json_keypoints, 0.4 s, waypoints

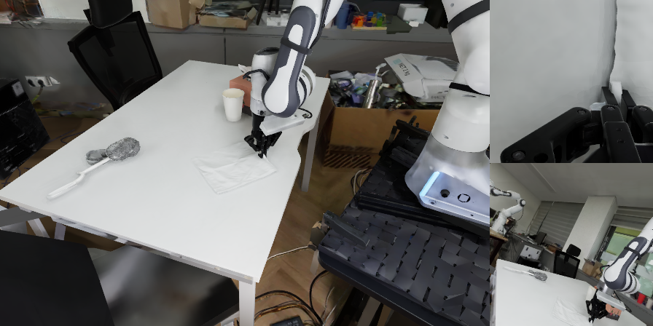R 490 53 14, 1 -1 -100, 35 94 0, 9. Camera -15 754 635, 51 -61 -61, -77 -64 0
{"arm": {"points": [488.9, 54.1, 134.0, 485.1, 40.0, 14.0, 495.1, 66.8, 13.9]}}

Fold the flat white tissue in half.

{"arm": {"points": [492.0, 57.4, 152.6, 487.7, 46.5, 32.7, 494.5, 65.3, 32.5]}}
